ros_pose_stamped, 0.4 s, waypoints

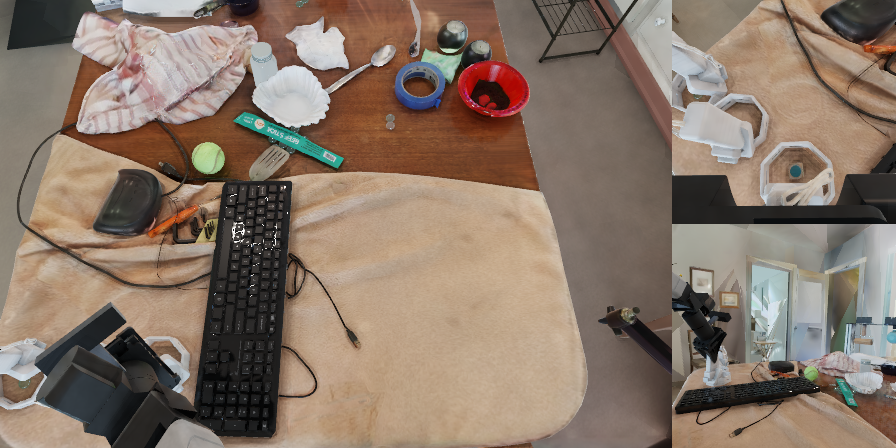R 296 239 112, 56 34 -75, 42 -90 -10, 24. Camera 155 -3 767, 38 -14 -91, -35 -94 0
pose: {position: {x: 0.2960, y: 0.2388, z: 0.1119}, orientation: {x: -0.918, y: -0.184, z: -0.330, w: 0.120}}
gripper: {position: 0.0239}

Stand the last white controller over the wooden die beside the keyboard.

pose: {position: {x: 0.2966, y: 0.2396, z: 0.0969}, orientation: {x: -0.921, y: -0.187, z: -0.321, w: 0.119}}
gripper: {position: 0.0495}
